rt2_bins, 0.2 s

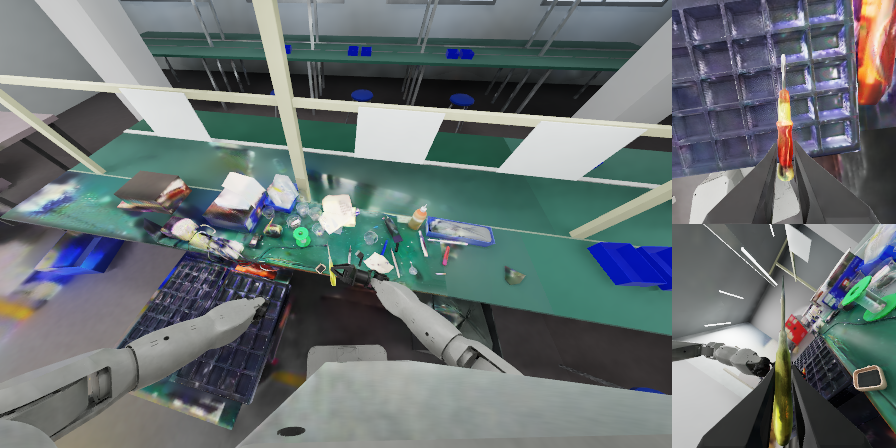R 443 72 138, 23 95 23, 57 6 -82, 19. L 317 426 -33, 15 35 -92, 93 -36 1, 19. Base. Camera 157 62 896, 56 0 -83, -2 -100 -1

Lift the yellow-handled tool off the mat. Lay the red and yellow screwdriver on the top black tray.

0 128 128 128 128 128 128 246 126 148 117 129 126 149 246 128 128 128
